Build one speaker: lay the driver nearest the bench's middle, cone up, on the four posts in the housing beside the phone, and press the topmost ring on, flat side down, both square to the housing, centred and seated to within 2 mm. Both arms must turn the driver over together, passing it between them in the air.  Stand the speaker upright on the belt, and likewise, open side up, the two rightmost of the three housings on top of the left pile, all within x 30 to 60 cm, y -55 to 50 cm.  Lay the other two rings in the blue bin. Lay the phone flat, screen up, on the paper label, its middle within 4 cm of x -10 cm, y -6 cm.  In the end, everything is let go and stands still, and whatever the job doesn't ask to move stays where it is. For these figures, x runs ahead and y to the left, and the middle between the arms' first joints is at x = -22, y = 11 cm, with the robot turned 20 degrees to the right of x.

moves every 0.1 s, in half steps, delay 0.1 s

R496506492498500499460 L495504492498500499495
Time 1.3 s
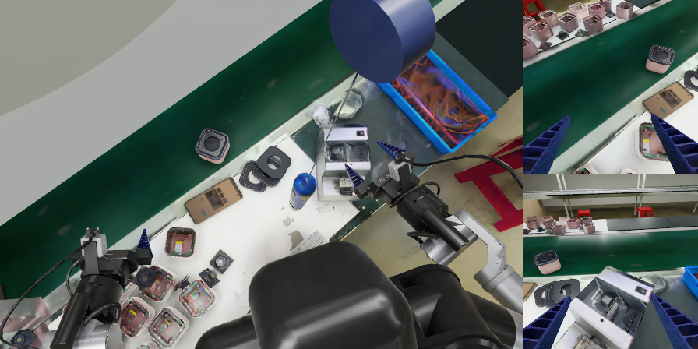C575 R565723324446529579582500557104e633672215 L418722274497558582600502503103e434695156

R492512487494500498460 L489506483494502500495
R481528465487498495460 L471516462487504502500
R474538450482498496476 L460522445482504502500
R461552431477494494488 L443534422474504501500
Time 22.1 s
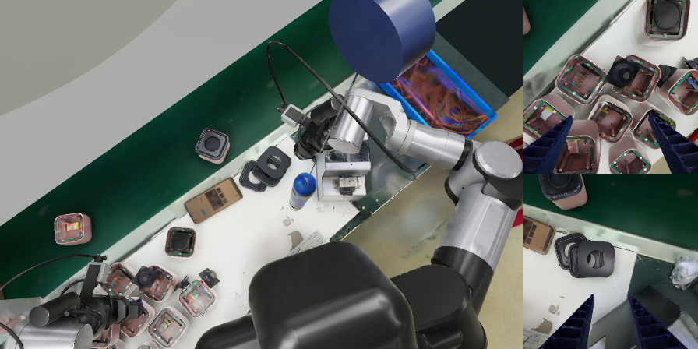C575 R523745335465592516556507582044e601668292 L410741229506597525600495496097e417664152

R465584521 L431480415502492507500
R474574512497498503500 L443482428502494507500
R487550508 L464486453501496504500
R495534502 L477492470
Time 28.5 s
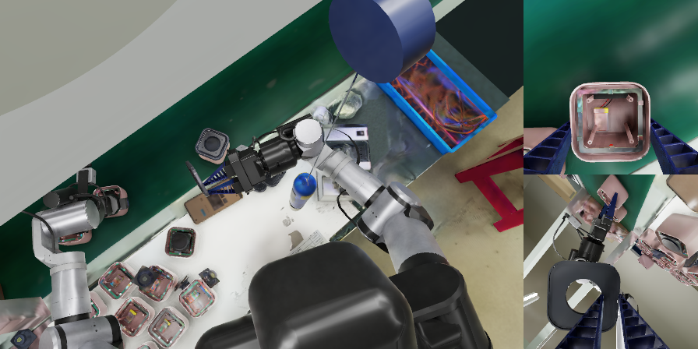C575 R464727299407517466536569437021e571701280 L389770300494593537599500516094e414692216

hold
L501490498
L501482498
L500460494
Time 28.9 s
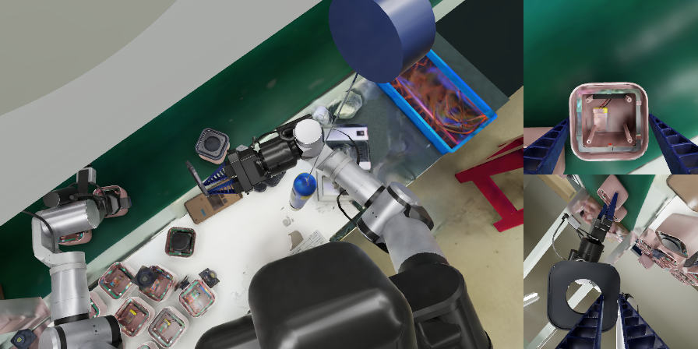C575 R464727299407517466536569437021e571701280 L389769300494593537599500516097e413691215

L500442489
L508438495502502494500
L521444495506504489500
L540450495514506479506
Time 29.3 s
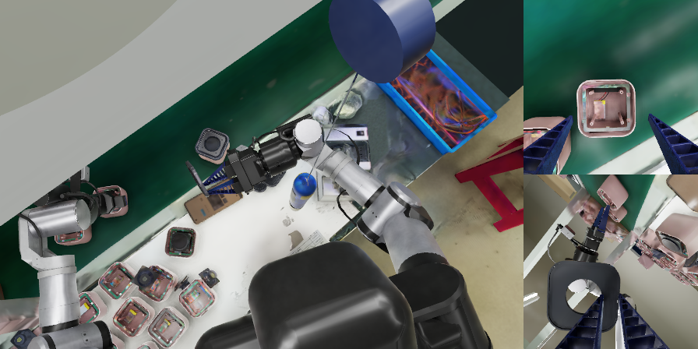C575 R464727299407517466536569436021e571701280 L392757299499592539599495514097e411689211

L557452495518510468506
L572454496524512458500
L579452499530510453500
L586454497532510452500
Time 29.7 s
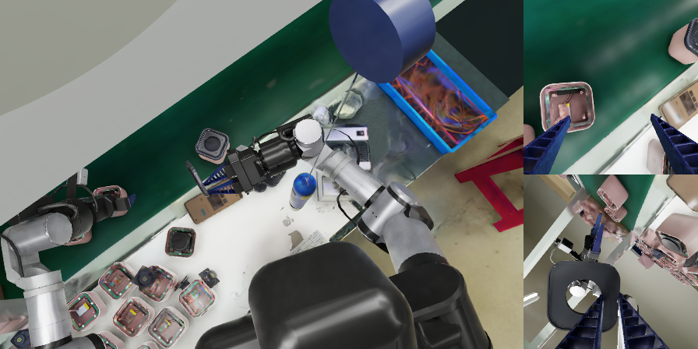C575 R464727299407517466536569436021e571701280 L408746299529579554593464503102e411691204

L588454498533512450500
L588454498533510450500
L587454495532508452500
L587452495534508453500
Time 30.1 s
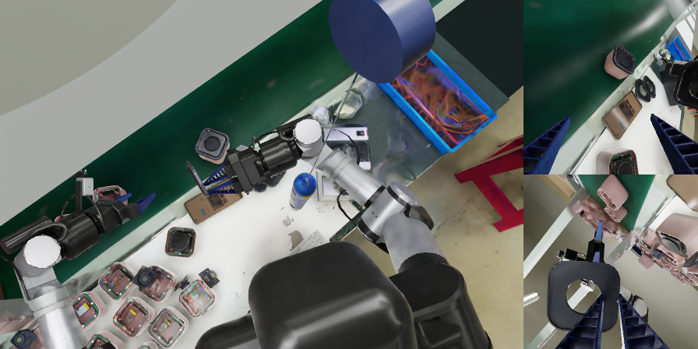C575 R464727299407517466536569436021e571701280 L428735300558547566574435481102e418700199

L587450495534508453500
L578454496530506458500
L570456496528504463500
L555462495523504472500
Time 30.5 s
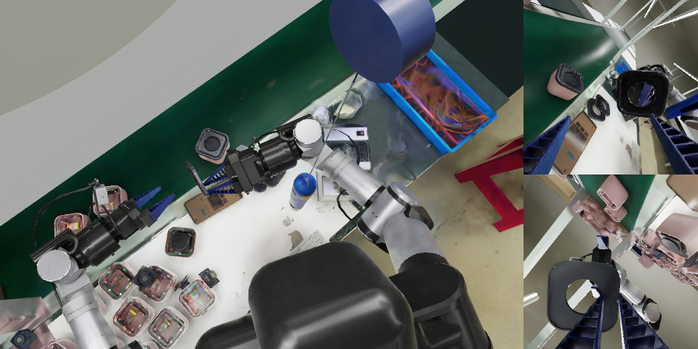C575 R464727299407517466536569436021e571701280 L445725300571509570549422460102e429708198

L544472495517502476500
L527480497512500485500
L518490496507502492500
L507494498
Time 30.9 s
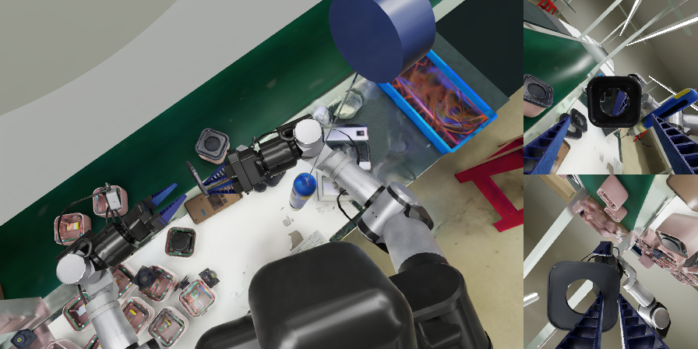C575 R464727299407517466536569436021e571701280 L452720299572494569539421452102e435712199

hold
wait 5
L507500505
L516500510
L527500518499502502500
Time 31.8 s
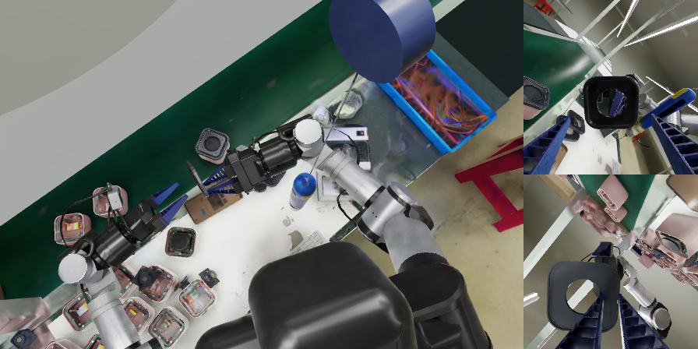C575 R464727299407517466536569436021e571701280 L454720300572493569539421452102e436713199

L533502521
L533500521
L529502519
L521500514
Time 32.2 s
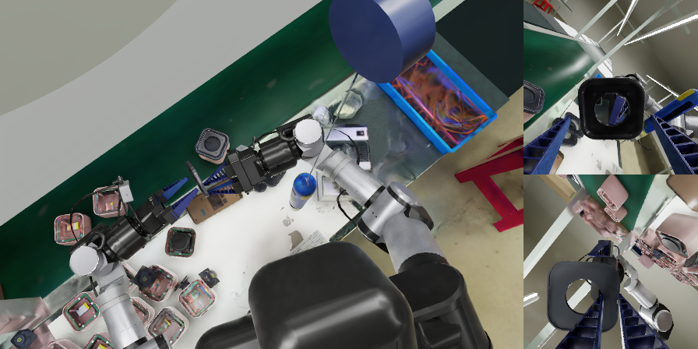C575 R464727299407517466536569436021e571701280 L460721304573494568539421452102e438714201

L516500510
L509498505502502501489
L504498501502502501489
L500500500500500500494
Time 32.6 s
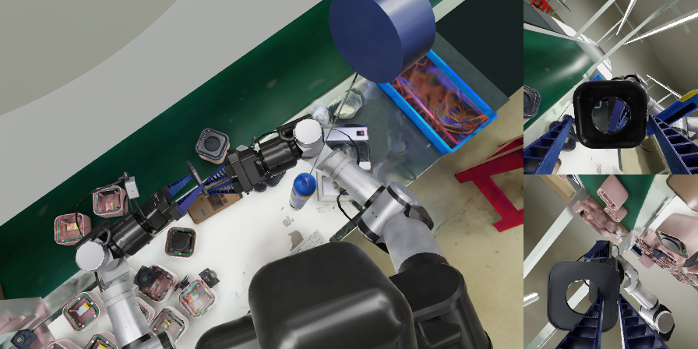C575 R464727299407517466536569436021e571701280 L462720305573493568539422451092e439714202

hold
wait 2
L500502500500500500491
L500500500500500500491
L500500500500500500460
